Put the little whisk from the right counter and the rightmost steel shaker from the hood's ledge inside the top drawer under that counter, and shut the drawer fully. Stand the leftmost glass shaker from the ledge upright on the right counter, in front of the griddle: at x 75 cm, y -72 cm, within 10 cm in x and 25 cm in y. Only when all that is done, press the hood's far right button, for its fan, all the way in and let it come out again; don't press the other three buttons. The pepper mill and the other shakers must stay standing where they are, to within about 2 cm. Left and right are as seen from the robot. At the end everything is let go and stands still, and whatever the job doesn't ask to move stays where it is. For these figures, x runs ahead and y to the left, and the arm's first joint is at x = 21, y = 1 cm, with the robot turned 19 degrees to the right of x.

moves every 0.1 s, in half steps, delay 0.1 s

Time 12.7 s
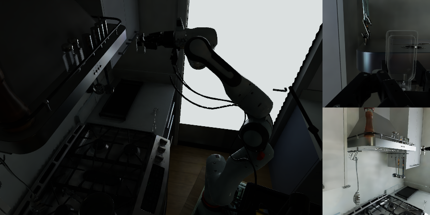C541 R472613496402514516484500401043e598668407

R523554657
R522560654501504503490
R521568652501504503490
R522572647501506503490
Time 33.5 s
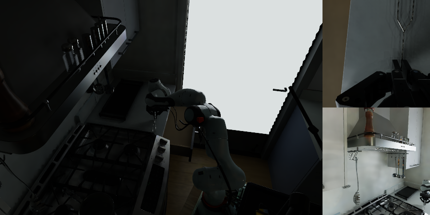C541 R487799558500600499400500502006e554703464

R497508508
R498508506
R497508505
R498508503
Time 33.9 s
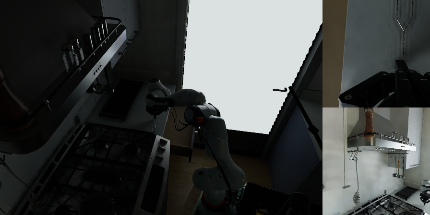C541 R486799559500600500400500503002e554703464

R498508503
R498508503
R498508503
R501484503
R506460502
R509434501
R514412497
R516400489
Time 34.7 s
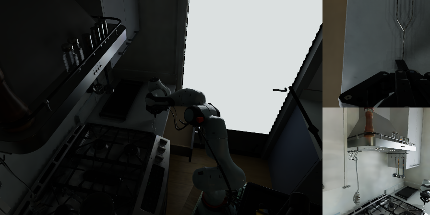C541 R486797561500600501400500504002e554703464

R515396481e520464480
R512420477494496501498e520470484
R510444478494496501498
R512468481494496498498
